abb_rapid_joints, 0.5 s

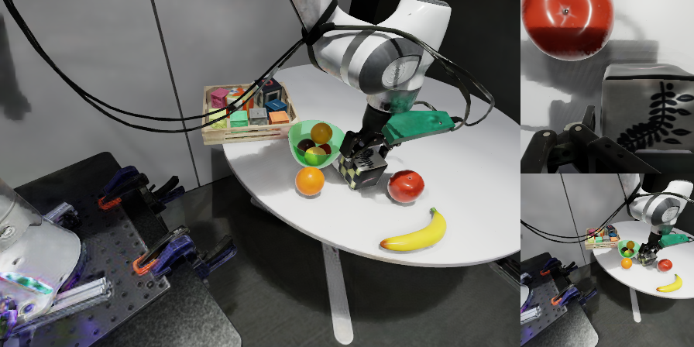R joints -22 49 5 -90 -6 140 -79, 661 -212 57, 1 0 -100, -91 42 -1, 88. Camera 155 -388 493, 47 53 -71, 75 -66 0
MoveAbsJ [-21.6,49.3,4.5,-90.1,-5.8,139.8,-79.1], vmax, fine, tool0;
g_MoveTo 88.2;

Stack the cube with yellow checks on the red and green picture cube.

MoveAbsJ [-21.8,49.3,4.7,-89.9,-5.7,139.2,-79.3], vmax, fine, tool0;
g_MoveTo 29.9;
